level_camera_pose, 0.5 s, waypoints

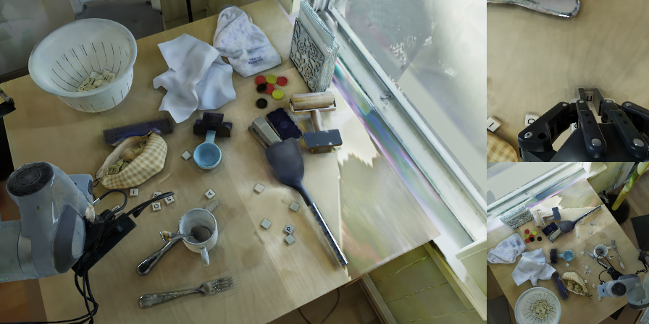R -325 883 230, 0 100 -4, -65 -3 -76, 17. Camera 897, 1 89 45, 100 -1 0
R419721307500600496435497424017

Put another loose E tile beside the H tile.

R419720311500600500436500423006
